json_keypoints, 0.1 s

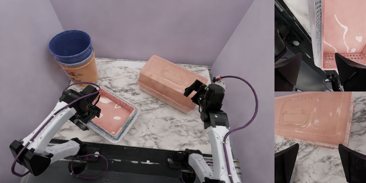R 306 -301 275, 89 -7 -45, -26 -89 -37, 90. L 136 237 182, 10 14 -99, 88 -47 2, 78. Camera -137 -14 939, 54 3 -84, 8 -100 2
{"right": {"points": [199.4, -292.4, 329.6, 320.1, -251.5, 295.4, 292.1, -349.5, 255.2]}, "left": {"points": [124.5, 220.2, 299.7, 179.4, 213.9, 182.4, 93.0, 260.4, 180.6]}}

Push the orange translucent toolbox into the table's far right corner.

{"right": {"points": [199.4, -292.4, 329.7, 320.1, -251.5, 295.5, 292.1, -349.5, 255.2]}, "left": {"points": [124.8, 221.7, 288.7, 181.0, 215.3, 172.1, 95.3, 261.8, 169.1]}}
